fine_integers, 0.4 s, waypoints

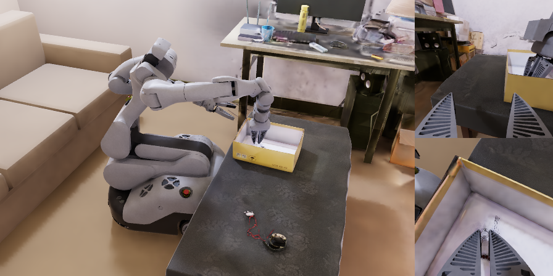R 471 90 35, -5 23 -97, 97 23 0, 17. L 330 264 100, 93 1 -38, 1 -100 0, 119. Base. Camera 445 -1633 1221, -11 82 -56, 99 14 0
47103,8990,3548,-18313,-23055,-2213,1675,33047,26399,10023,-26017,-99,-17517,11910,0,0,0

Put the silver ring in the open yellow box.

47093,9158,2744,-18305,-23038,-2250,0,33046,26400,10030,-26024,-105,-17507,11910,-1,1,-3
